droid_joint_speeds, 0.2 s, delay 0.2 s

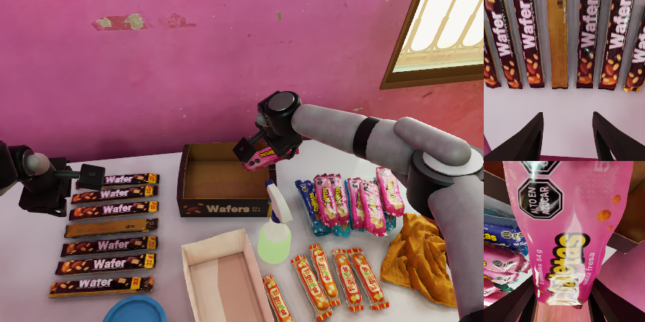R joints -79 17 -78 -65 -16 22 -79, 568 -116 136, 12 -30 -95, 93 36 0, 41. L joints -92 59 -96 -74 15 0 -61, 456 372 164, 9 0 -100, -100 4 -9, 43. Camera 11 62 778, 64 -8 -77, -13 -99 0

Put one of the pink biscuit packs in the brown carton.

[0.01, -0.43, -0.02, 0.21, 0.02, 0.75, -0.21, 0.60, 0.00, 0.00, 0.00, 0.00, 0.00, 0.00, 0.00, 0.52]
